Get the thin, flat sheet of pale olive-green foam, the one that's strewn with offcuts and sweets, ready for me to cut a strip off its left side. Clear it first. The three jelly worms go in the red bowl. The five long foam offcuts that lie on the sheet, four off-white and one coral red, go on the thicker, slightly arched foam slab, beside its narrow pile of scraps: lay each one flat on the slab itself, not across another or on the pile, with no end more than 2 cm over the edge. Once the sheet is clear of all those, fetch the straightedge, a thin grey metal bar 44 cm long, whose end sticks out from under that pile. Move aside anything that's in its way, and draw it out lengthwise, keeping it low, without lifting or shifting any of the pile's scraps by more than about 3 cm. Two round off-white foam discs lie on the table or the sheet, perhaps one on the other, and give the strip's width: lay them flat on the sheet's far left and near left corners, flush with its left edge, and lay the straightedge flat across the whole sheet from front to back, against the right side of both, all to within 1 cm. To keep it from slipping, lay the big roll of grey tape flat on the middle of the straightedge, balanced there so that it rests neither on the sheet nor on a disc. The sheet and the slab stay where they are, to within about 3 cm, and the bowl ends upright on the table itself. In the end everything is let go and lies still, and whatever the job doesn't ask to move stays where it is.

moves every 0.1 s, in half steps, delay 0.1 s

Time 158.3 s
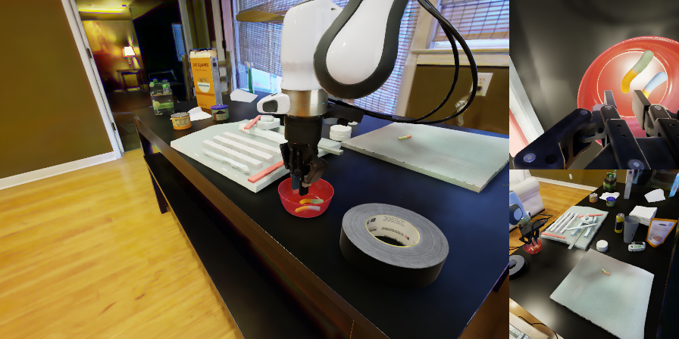C528 R521576369499600501545502411023e586422332

R582388544496498496517
R596422551496498496514
R595452549494496496505
R587474542494496496500
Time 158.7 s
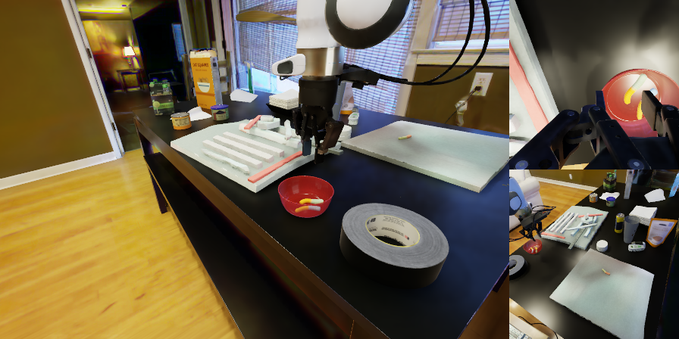C528 R531561378499600503543503410040e596414328

R579488539492496497500
R576492541493496499500
R573494544493496499500
R575494548495496498500
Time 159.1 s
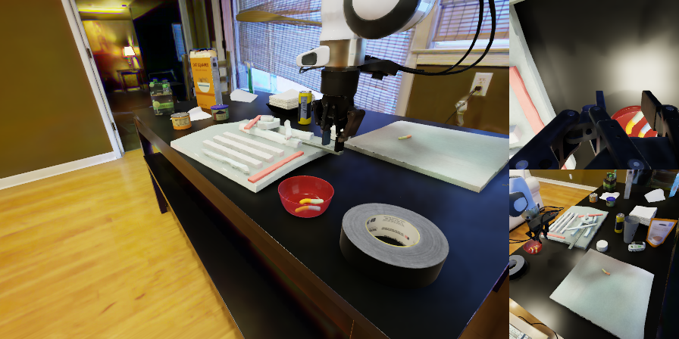C528 R544559386500600502542502409040e602411328

R574494550495496498500
R571494550496496500500
R571494550494496501500
R570494552494494501500
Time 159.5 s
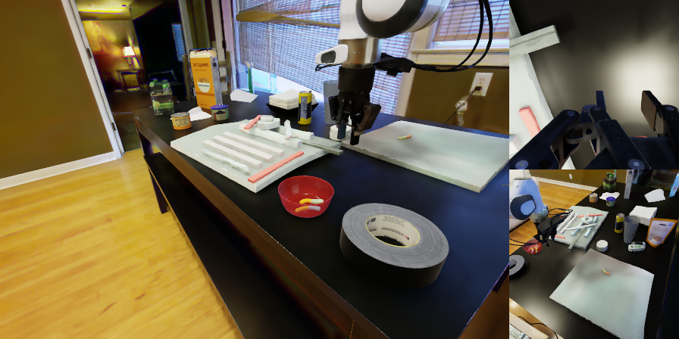C528 R556559395500600502541502409040e606411330

R569494553494494501500
R568494556496496500500
R565494559496496500500
R563494560494496501500
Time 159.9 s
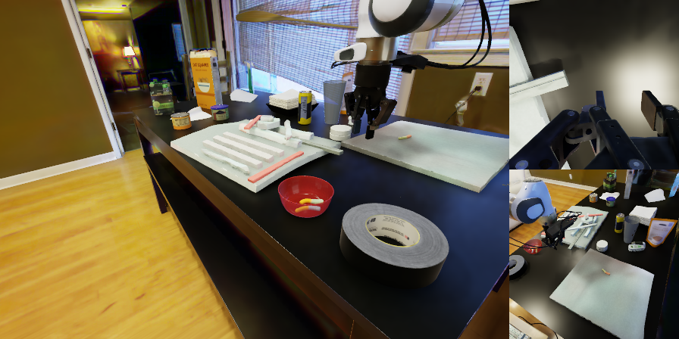C528 R568559403500600502541502409040e610411332

R562496563494496501500
R562500563492496502500
R563504565492496502500
R561508566492494502500
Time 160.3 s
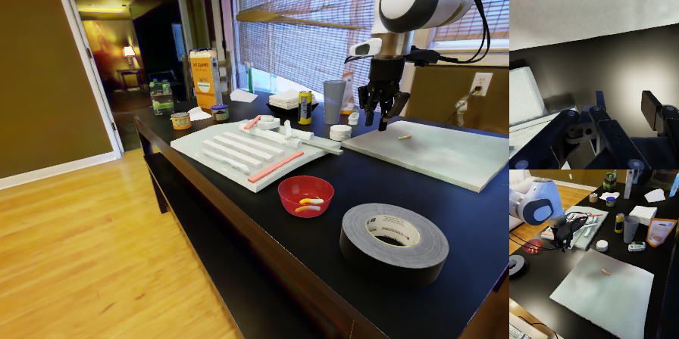C528 R580557412501600503540503408040e614412333

R562512567492494502500
R560514566492496502500
R560514568492496502500
R559514569492496502500
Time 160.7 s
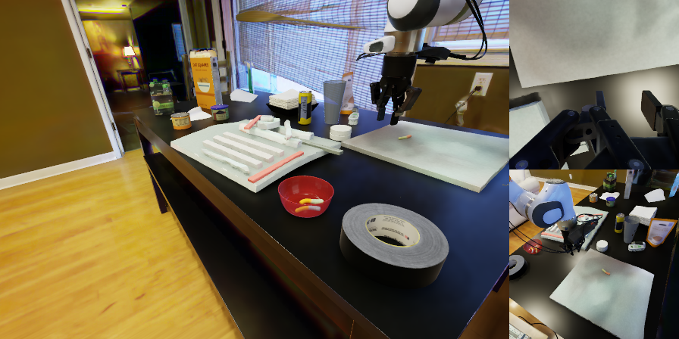C528 R592557421501600503540503408040e617413336

R559514569492496502500
R560514571493496504500
R560516571491494504500
R560516571491494504500
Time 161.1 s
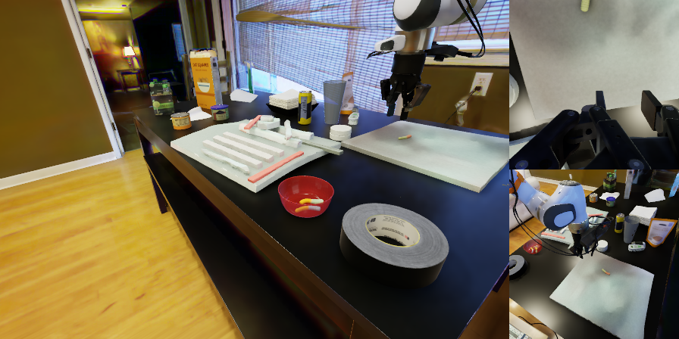C528 R603557430502600503539503408040e620415340

R560520571491496504500
R560524573493496504500
R556526568493496504500
R536526554491494504500
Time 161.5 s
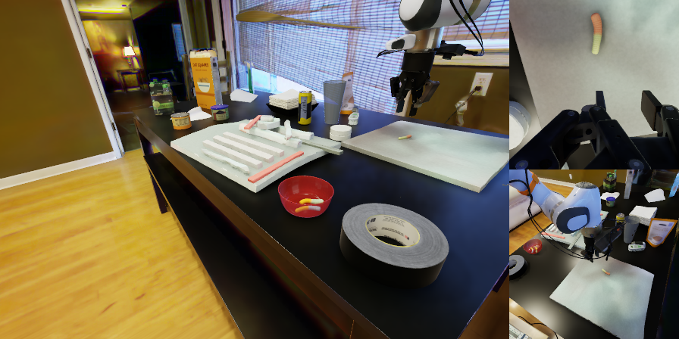C528 R615557439502600503538502408040e623419345

R525532546491494504500
R517536539492494506500
R515538535494494505500
R513538531494494505500
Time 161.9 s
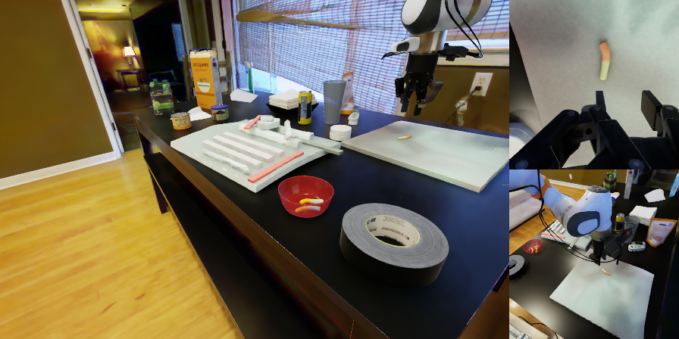C528 R621559445502600503538502408040e626423349

R511536528494494505500
R505532524494496505500
R503528523494496505500
R502528521494494505500
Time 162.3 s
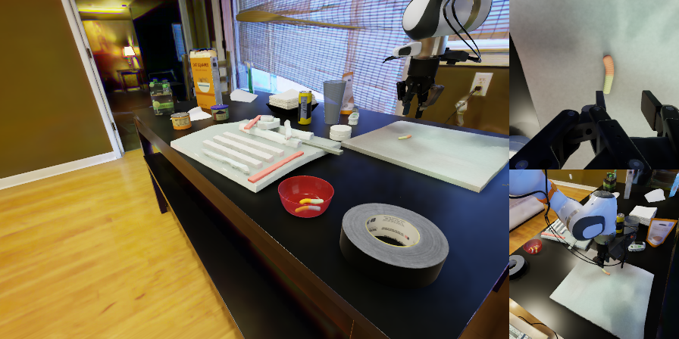C528 R625562447502600503538502408040e627425352

R501526520494494505500
R499526516494494505500
R495528513494494505500
R494524510494494505500
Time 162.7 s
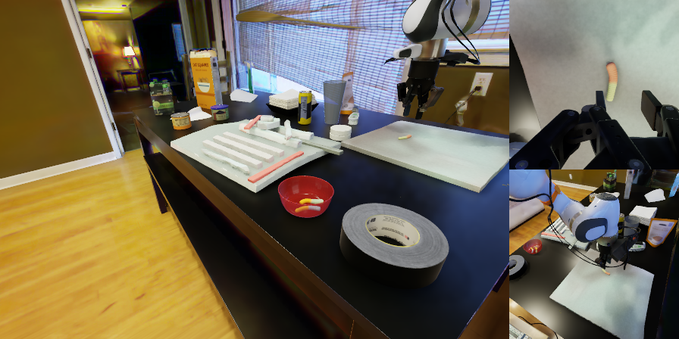C528 R626563449502600503538502408040e627427353

R491522509494494505500
R490518507494496505500
R490516507494496505500
R490516507494496505500
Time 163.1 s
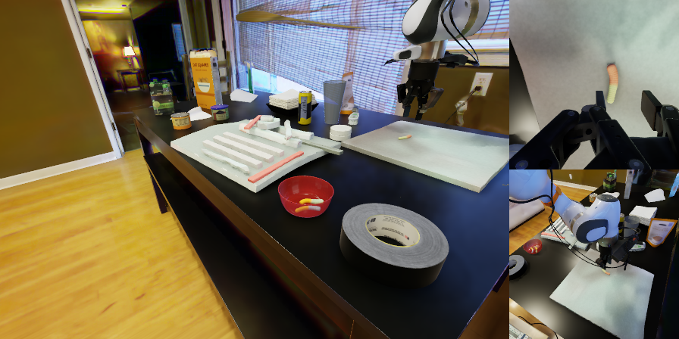C528 R626564449502600503538502408040e627428354

R490516507494494505500
R492516506495494503500
R494512505
R495506503
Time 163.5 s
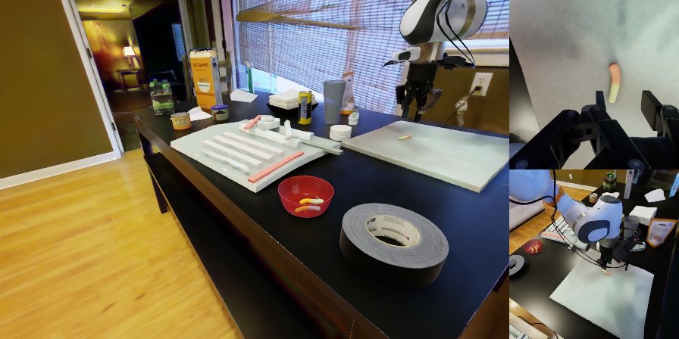C528 R626566450500600501540500408040e627429355

R496502502
R497498499
R499496498
R501496497
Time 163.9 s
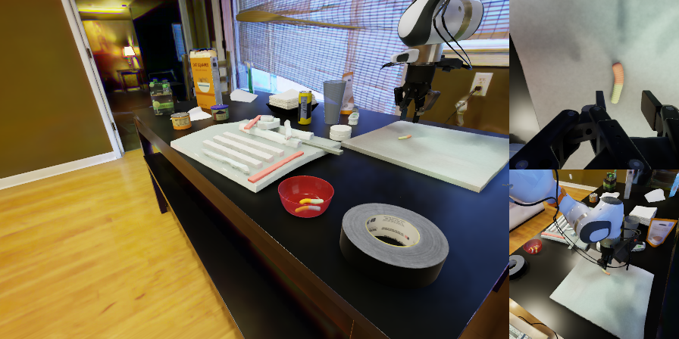C528 R625567450500600500541500409040e627430356

R501496497
R503496496
R503496496
R503498496
R501498497
R500496496
R500496496
R500496496
R500496496
R500496496
R500498496
R500498496
R500500496
hold
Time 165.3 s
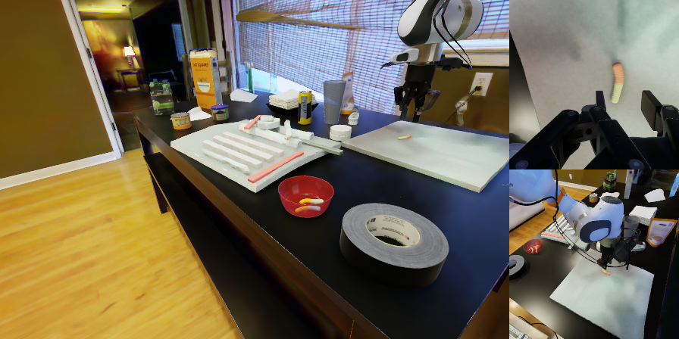C528 R625566450500600500541500409040e627430356

hold
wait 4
R500520500
R499540498
R499554498500502500500
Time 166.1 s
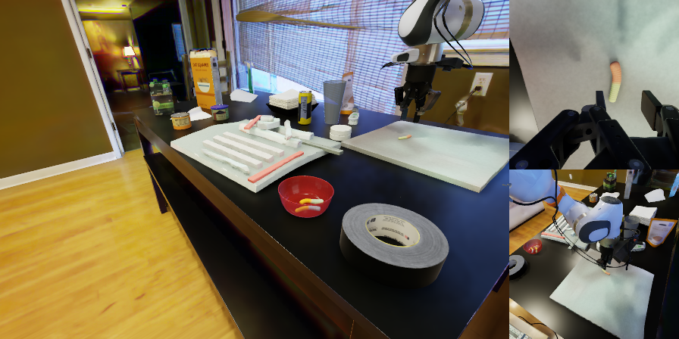C528 R625567449500600499541499409040e627430356

R499562503
R498562510
R498558514
R497548517505502502500
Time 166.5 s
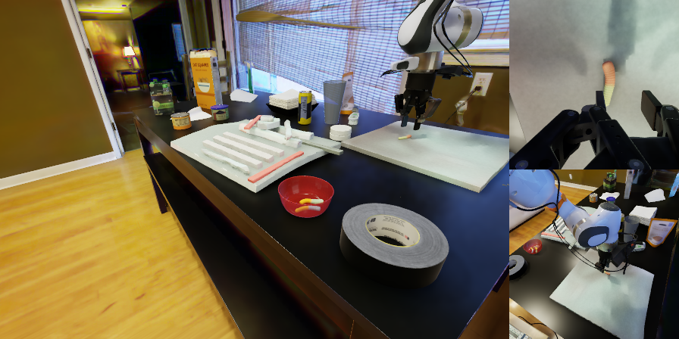C528 R625573447500600497541497409040e627432357

R498542519505502502500
R499538521505502502500
R499536521504502500500
R499538521506502499500
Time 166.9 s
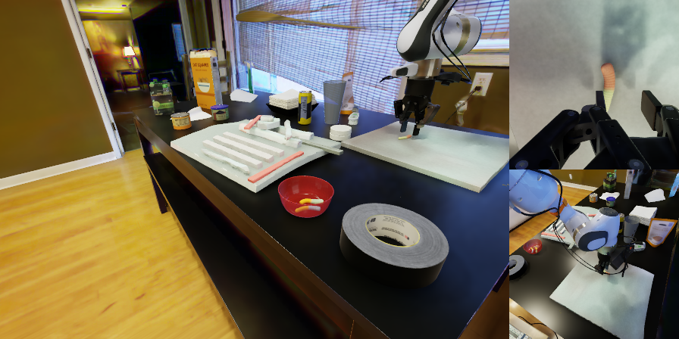C528 R625576446500600497541497409040e627434359

R500536522507502501500
R498532523507502501500
R498526523
R500522522
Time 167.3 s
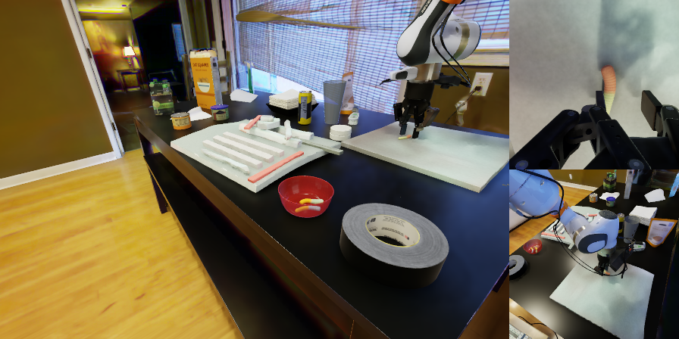C528 R625579446500600498541498409040e627435360

R500520522
R500518522
R499518521
R498518519
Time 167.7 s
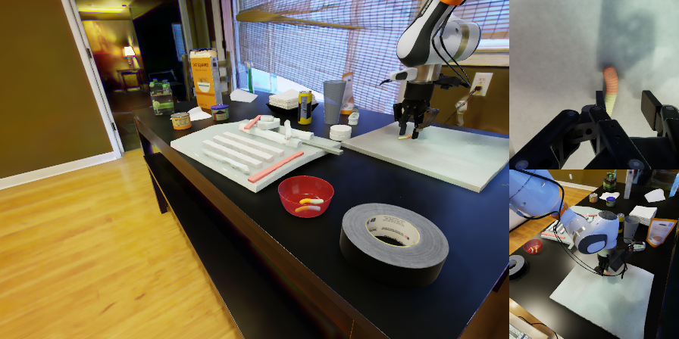C528 R625579446500600499541499409040e627436360

R499514516
R499508512
R499502507
hold
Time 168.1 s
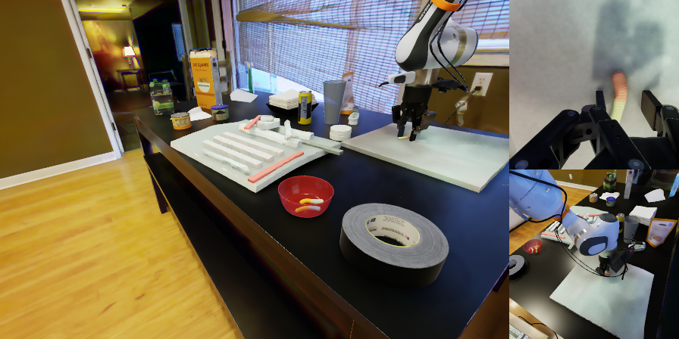C528 R625582448500600500540500408040e627438361

hold
R501496497
R500498496
R500498496
R500498496
R498498496
R497498495
R498498496
R500498496
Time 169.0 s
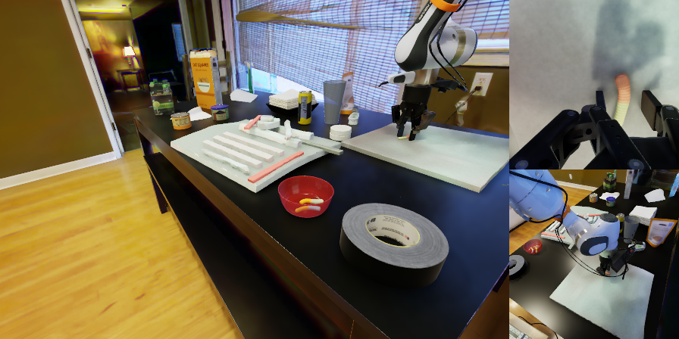C528 R625582449500600500540501408040e627438362

R500498496
R502498495
R502498495
R500498496
R500498496
R500498496497500499460
R502498495497500499460
R502498495497500499462
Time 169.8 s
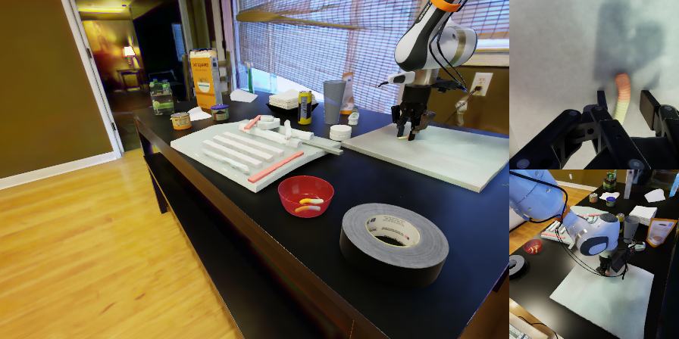C528 R625582449500600500540500408032e627438362

R501498497499500498472
R501498497499500498483
R501498497499500498490
R499498498500500500491
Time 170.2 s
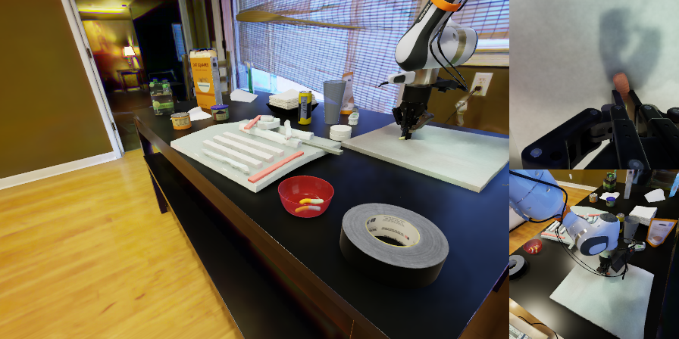C528 R625581449500600500540500408009e627438361

R499498498500500500491
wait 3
R499478498
R499458498
R477432480500504500491
R453414463500506500491
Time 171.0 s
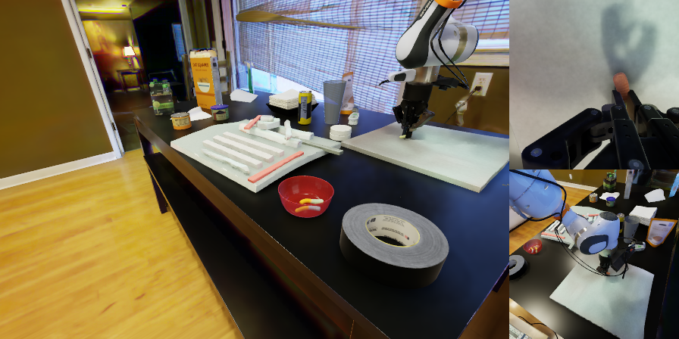C528 R625579448500600500540500408008e627436360

R432428444500508500491
R423448433500510500491
R423468429500510500491
R425484430500512500491
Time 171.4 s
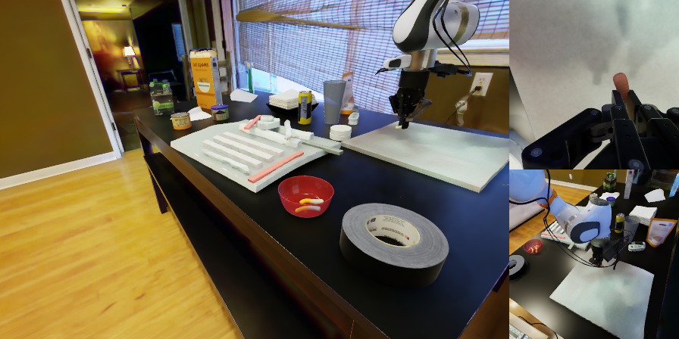C528 R615569442500600499536499407008e624428354

R428492435503512501491
R430494443505512502491
R429494446507512501491
R428494449507512501491
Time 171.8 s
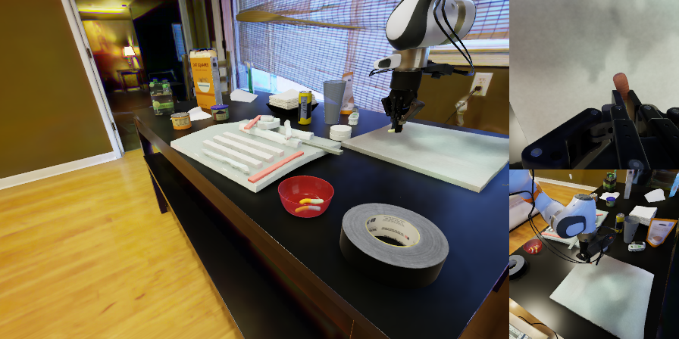C528 R604568430501600496531496405008e619423349

R426494450508510503491
R425494452508510503491
R425494452508512503491
R426492454508512503491
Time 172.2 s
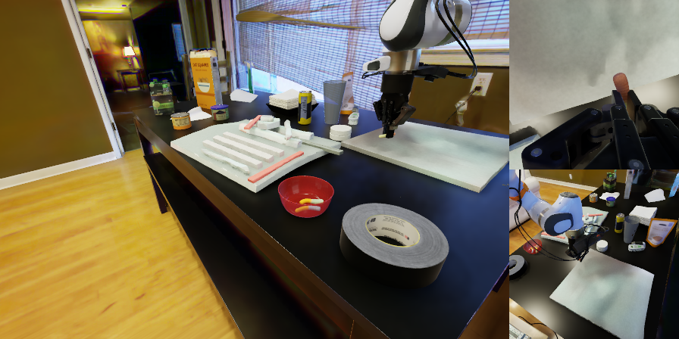C528 R593568420501600496526496404008e615420345

R424492455508512503491
R422492454508512503491
R422492456508512503491
R422492456508512503491
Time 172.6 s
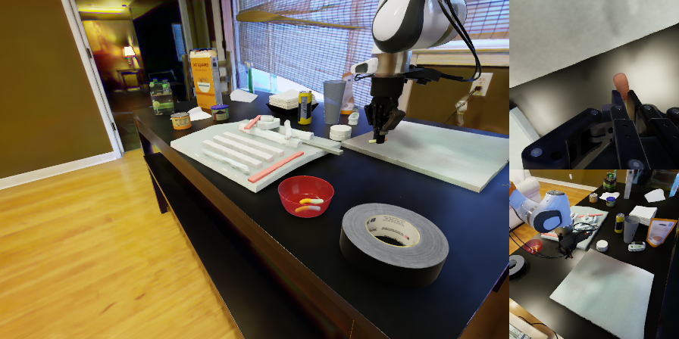C528 R582568411502600496520496402008e610417341

R422492456508510503491
R422492456508510503491
R421492457509510505491
R421492457509512505491
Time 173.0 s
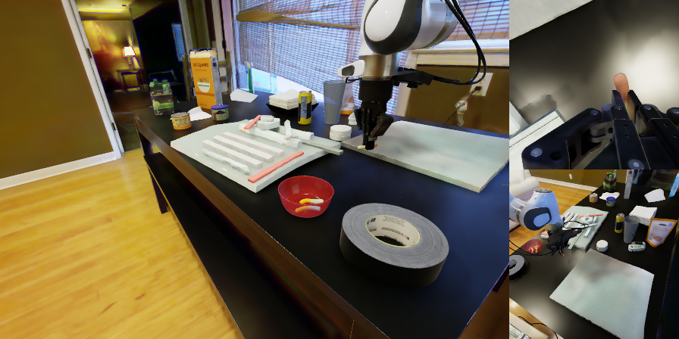C528 R571568401502600496515495401008e606416337

R421492457509512505491
R419492458508512503491
R419492458508510503491
R417492458509510505491
